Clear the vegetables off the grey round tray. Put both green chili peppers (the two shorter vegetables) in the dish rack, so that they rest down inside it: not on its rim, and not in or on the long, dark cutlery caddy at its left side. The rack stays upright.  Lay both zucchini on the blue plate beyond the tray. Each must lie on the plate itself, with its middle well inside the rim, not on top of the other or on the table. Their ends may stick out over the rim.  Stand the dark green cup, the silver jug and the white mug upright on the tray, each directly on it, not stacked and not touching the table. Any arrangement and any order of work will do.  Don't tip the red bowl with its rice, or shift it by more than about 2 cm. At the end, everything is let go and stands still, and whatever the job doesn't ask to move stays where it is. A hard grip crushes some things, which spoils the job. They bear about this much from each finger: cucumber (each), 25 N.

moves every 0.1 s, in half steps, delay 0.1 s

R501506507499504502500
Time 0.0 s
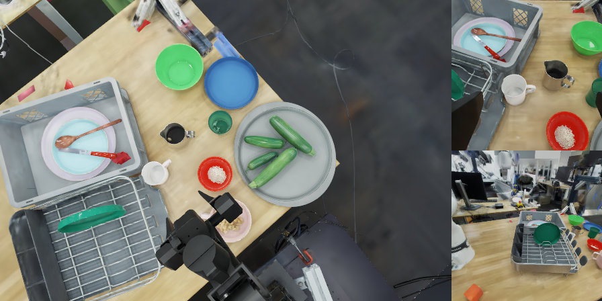C584 R474676240450563560576499565085

R509524525496514505500
R519552549491530507500
R534578568485544509500
R551600580483556515500
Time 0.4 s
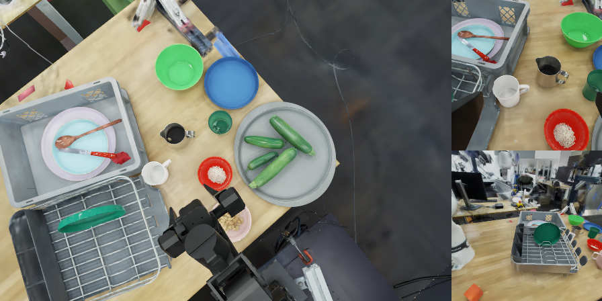C584 R476683246456564564584504554085

R571616584483566519500
R591628577485574520500
R610636563486578522500
R622638544490580524500
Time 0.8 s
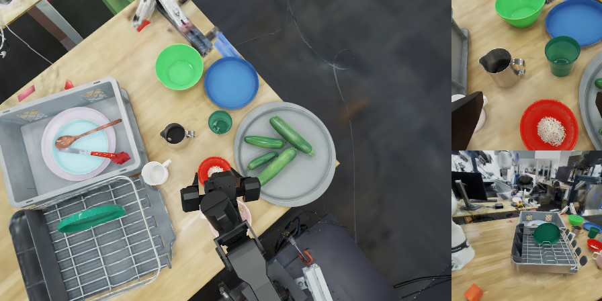C584 R492707261481567571598519509085

R627632523493580523500
R627622503495576522500
R621608485500570522500
R609590472503562519500
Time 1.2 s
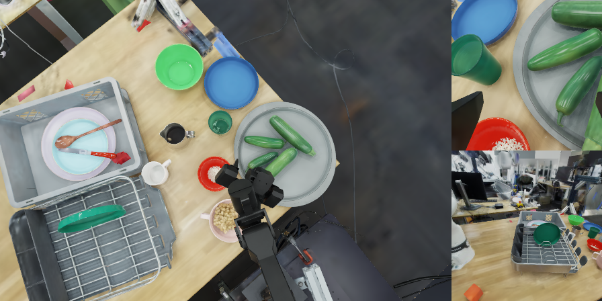C584 R517733264509570571584533457085

R590570466505552515500
R566548471504540510500
R538528481502524505500
R514510493501510503500
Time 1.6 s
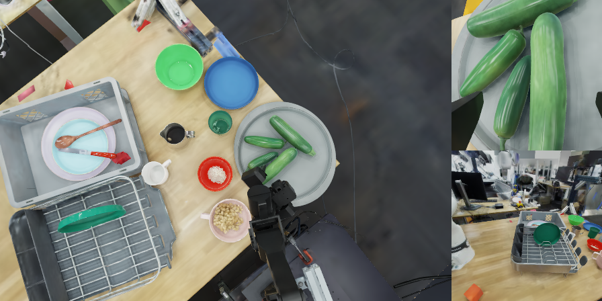C584 R534746258527569567561541432085

R503502499
hold
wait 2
R502498501500500500495
R502498501500500500495
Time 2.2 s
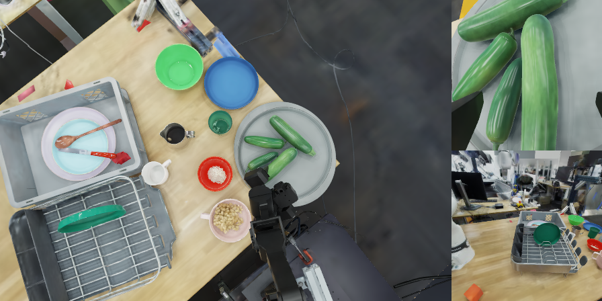C584 R534746258528569566560541432082

R500500500500500500494
R500500500500500500494
R500500500500500500494
R500500500500500500495
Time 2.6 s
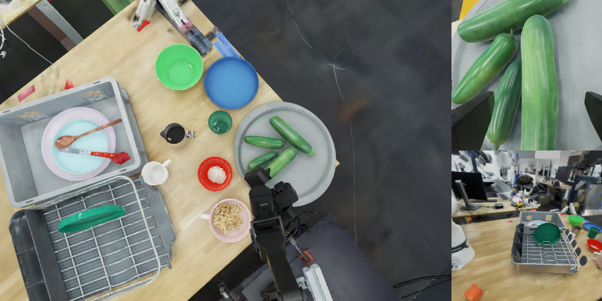C584 R534746258528569566560541432070

R500500500500500500494
R500500500500500500495
R500500500500500500505
hold
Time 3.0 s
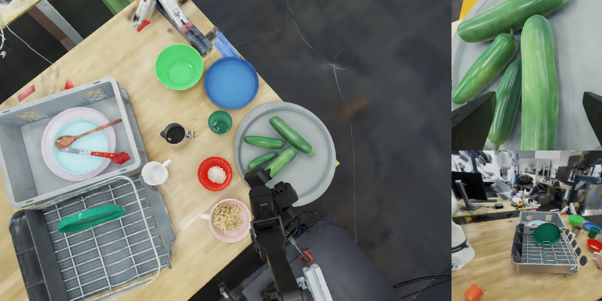C584 R534746258528569566560541432062

hold
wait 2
R502508505
R505516509
R505518513
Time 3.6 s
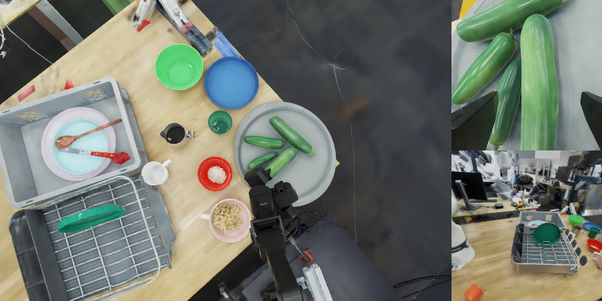C584 R534747258528569566560541432062

R505520513
R504520512
R502520512
R499520513
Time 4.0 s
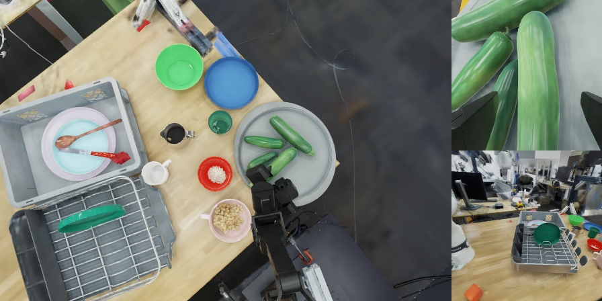C584 R535751261528569566560541431062

R499520513
R499520513
R499520513
R499520513
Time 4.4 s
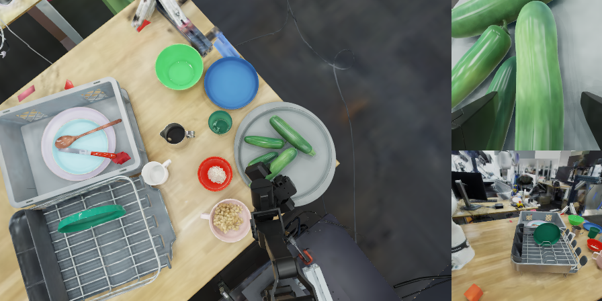C584 R535755263528570566560541431062

R499520513
R499512508500500500495
R498504504500502500495
R499500502500502500494
